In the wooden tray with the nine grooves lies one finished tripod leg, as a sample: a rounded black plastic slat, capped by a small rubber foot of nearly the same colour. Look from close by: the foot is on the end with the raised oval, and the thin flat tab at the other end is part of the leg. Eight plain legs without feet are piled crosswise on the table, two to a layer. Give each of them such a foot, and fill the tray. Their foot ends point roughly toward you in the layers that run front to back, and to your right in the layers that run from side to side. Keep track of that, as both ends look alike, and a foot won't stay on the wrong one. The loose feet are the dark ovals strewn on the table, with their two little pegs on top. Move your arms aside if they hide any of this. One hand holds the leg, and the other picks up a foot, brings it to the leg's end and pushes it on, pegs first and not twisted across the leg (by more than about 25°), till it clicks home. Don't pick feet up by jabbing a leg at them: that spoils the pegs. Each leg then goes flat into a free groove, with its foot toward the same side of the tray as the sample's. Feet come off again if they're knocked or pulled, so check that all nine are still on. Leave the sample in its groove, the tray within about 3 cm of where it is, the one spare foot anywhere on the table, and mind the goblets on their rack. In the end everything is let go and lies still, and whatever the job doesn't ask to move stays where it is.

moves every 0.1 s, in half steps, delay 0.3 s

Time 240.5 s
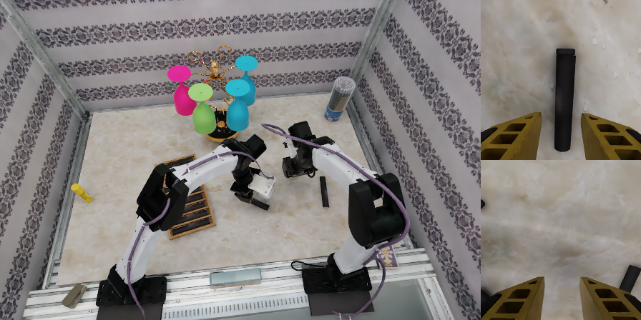C558 R546716374493596529597499525029 L511725355527595487454501411034

L494526496
L498514498
L498510500
L496510498
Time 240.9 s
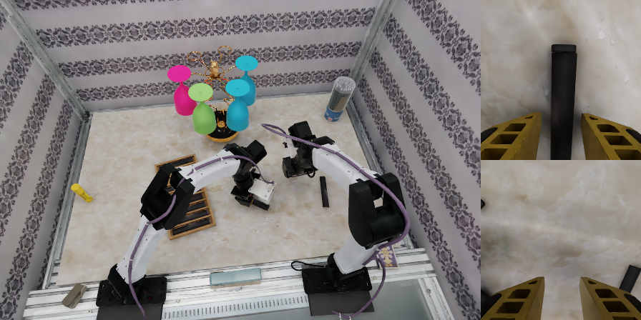C558 R546716374493596529597499525029 L511732354526595485454499411034

L496510498
L494510496
L496508496
L496506498
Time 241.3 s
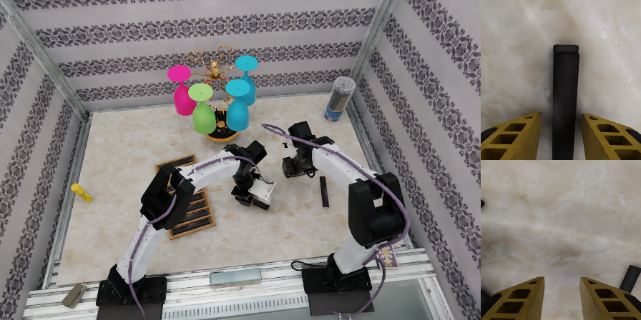C558 R546716374493596528597499525029 L511732354526595486454500411034

hold
hold
hold
hold
